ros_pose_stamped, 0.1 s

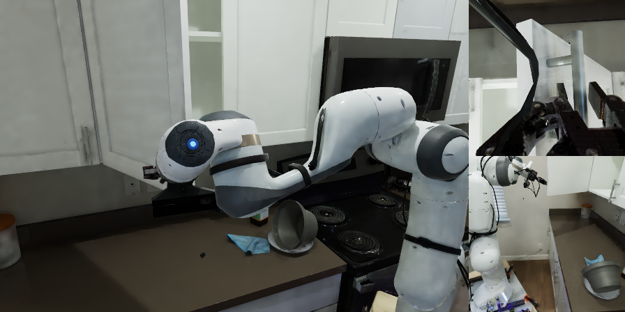R 574 298 522, 73 -51 -46, 58 82 1, 30. Camera 26 777 794, 56 -77 -30, -81 -59 0
pose: {position: {x: 0.5742, y: 0.2979, z: 0.5218}, orientation: {x: 0.261, y: 0.815, z: -0.154, w: 0.494}}
gripper: {position: 0.0297}

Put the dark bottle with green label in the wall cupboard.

pose: {position: {x: 0.5704, y: 0.2990, z: 0.5201}, orientation: {x: 0.263, y: 0.817, z: -0.155, w: 0.489}}
gripper: {position: 0.0303}
